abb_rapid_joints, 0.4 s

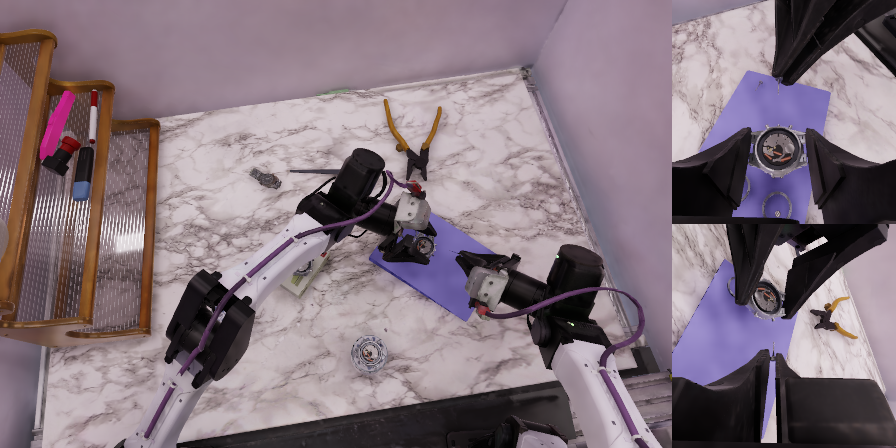R joints -16 70 29 2 -61 -78, 318 -255 124, 59 74 -31, 71 -30 63, 5. L joints -41 143 119 -10 66 31, 351 -198 111, -35 -91 -24, -93 35 2, 49. Camera 74 -24 891, 39 -1 -92, -6 -100 -1
T_ROB_R: MoveAbsJ [-15.8,70.2,28.8,1.7,-60.7,-78.2], vmax, fine, tool0;
T_ROB_R: g_MoveTo 5.4;
T_ROB_L: MoveAbsJ [-41.5,143.3,119.0,-10.3,65.6,31.1], vmax, fine, tool0;
T_ROB_L: g_MoveTo 49.4;

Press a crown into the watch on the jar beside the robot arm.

T_ROB_R: MoveAbsJ [-14.7,69.4,26.9,5.4,-59.1,-75.7], vmax, fine, tool0;
T_ROB_R: g_MoveTo 0.0;
T_ROB_L: MoveAbsJ [-42.2,146.2,125.3,-12.4,68.4,31.1], vmax, fine, tool0;
T_ROB_L: g_MoveTo 8.0;
